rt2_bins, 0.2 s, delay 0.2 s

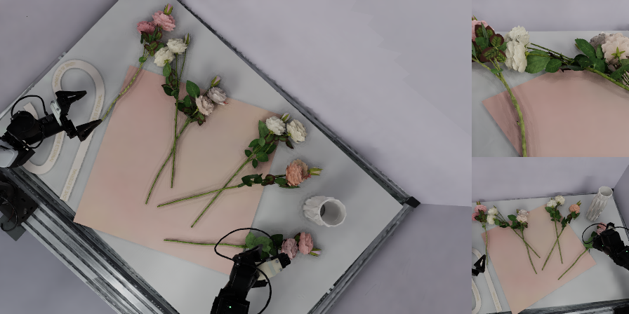R 378 -293 92, 62 -5 -78, 38 89 25, 40. L 366 355 110, 91 -34 -24, -32 -94 12, 95. Camera 460 -122 1350, 6 5 -100, 66 -75 0

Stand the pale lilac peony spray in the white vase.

0 126 139 130 132 150 110 148 128 128 128 128 128 128 0
